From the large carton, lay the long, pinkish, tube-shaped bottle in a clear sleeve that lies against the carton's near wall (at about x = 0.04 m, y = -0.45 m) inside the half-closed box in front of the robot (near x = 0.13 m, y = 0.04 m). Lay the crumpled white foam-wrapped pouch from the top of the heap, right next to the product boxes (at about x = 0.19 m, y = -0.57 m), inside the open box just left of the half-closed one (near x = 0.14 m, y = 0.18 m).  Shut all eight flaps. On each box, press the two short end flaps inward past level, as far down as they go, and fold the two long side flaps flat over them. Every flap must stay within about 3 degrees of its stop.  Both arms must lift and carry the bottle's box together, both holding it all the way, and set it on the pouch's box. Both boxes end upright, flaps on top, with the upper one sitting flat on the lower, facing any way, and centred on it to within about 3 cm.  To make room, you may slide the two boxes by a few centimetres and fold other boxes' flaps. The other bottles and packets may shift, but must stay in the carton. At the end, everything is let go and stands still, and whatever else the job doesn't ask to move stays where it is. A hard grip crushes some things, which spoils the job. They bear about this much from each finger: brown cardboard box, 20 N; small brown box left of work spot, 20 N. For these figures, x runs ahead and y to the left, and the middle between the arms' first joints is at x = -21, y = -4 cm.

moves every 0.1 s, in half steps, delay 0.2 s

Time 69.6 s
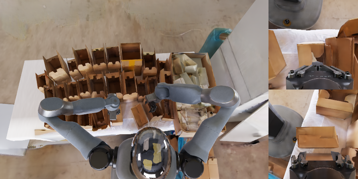C567 R525805334476597490461500592067e608678309 L459819323492600499401492494000e392699297

L464474464496500510500
L477504479
L487532487
L492548490e511502518
L494552494e515502525
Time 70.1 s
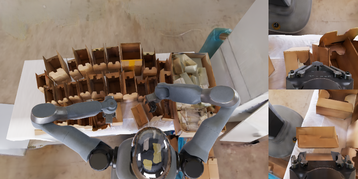C567 R525805334476597490461500592067e608678309 L451816316485599498401485495000e388698291

L510538502500500496500
L528524503501500488500
L545522510503500482500
L553528512503498478500
L535530518503498486500
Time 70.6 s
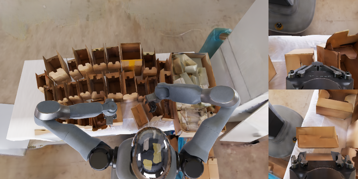C567 R525805334476597490461500592067e608678309 L456825316493600499400493495000e390700295

L515530523502498494500
L507526530
L501526532
L499516518
L498506504
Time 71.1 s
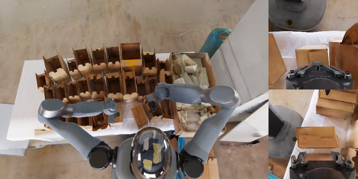C567 R525805334476597490461500592067e608678309 L462832322501600501400501494000e392703298

L498504504
L498504504
L498504504
L498504504
L498504504
L498504504
L506480504
L512454503
L526444503500498498500
L532450499500494498500
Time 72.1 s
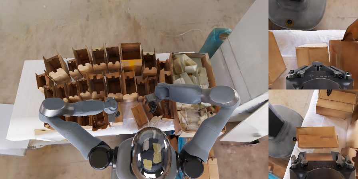C567 R525805334476597490461500592067e608678309 L463828323500600500400500494000e392702299

L532470501498470494500
L532486499496450490500
L530502499494440490500
L534506500491436488500
L536508502493436488500
